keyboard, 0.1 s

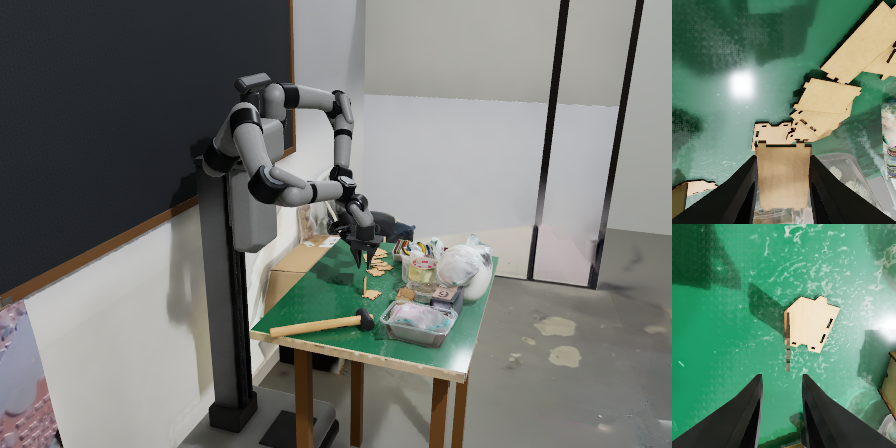R 84 735 1650, -2 100 -2, 95 2 -31, 25. L 83 761 1860, 41 89 -20, 74 -19 65, 31. Camera 832, 0 34 94, 100 0 0

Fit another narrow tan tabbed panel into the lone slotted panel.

R> r5 w4 j1 L> r3 s5 k1 q1 l1 x10
